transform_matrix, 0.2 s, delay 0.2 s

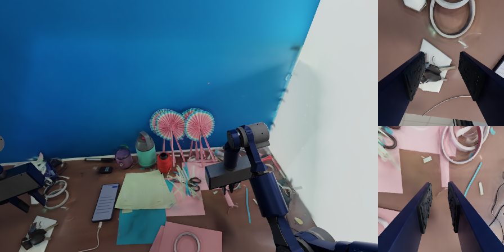R 497 -151 103, 13 -10 -99, 22 -97 13, 21. L 443 552 94, 1 -7 -100, 43 -90 7, 45. Base. Camera 115 -2 725, 78 0 -63, 0 -100 0
right matrix: 0.968 0.217 0.126 0.497 0.230 -0.968 -0.103 -0.151 0.100 0.129 -0.987 0.103; gripper: 0.021
left matrix: 0.902 0.432 0.011 0.443 0.431 -0.899 -0.071 0.552 -0.021 0.069 -0.997 0.094; gripper: 0.045
base: 0.000 0.000 0.000

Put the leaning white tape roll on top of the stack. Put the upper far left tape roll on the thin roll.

right matrix: 0.928 0.299 0.223 0.582 0.338 -0.928 -0.160 -0.212 0.159 0.223 -0.962 0.107; gripper: 0.020
left matrix: 0.998 -0.039 -0.051 0.496 -0.044 -0.994 -0.101 0.554 -0.047 0.103 -0.994 0.098; gripper: 0.030
